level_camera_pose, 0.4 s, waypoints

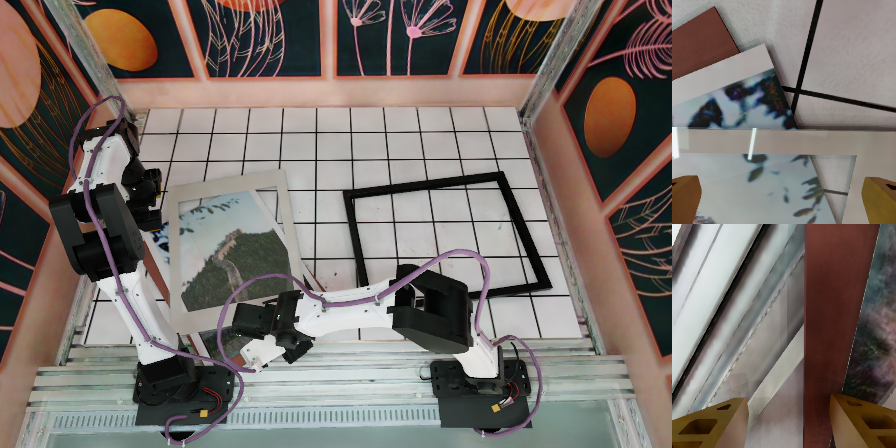R -99 935 256, -11 98 18, -59 -21 78, 40. L -421 869 538, 0 100 -1, -20 1 98, 79. Camera 948, 0 87 50, 100 0 0
R475734314489598518441479578040 L395717385500600499480501598079

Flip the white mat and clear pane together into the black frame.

R474733317486597521442475577040 L395717385501600499480501598080
